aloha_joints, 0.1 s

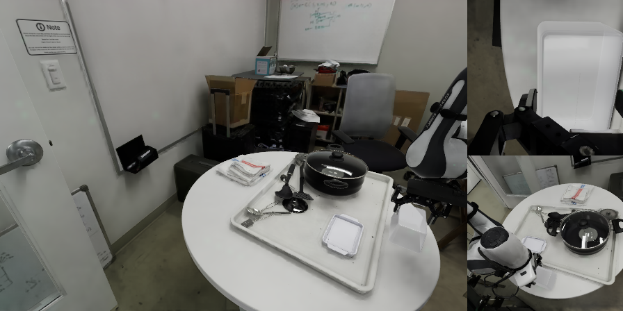R joints -19 43 0 -137 37 181 26, 386 -195 68, 0 0 -100, 99 16 0, 82. Camera 411 603 593, 62 -63 -46, -72 -70 -1
[-0.339, 0.753, -0.005, -2.395, 0.639, 3.153, 0.449, 0.94]

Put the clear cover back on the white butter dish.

[-0.348, 0.770, -0.001, -2.382, 0.636, 3.159, 0.440, 0.93]
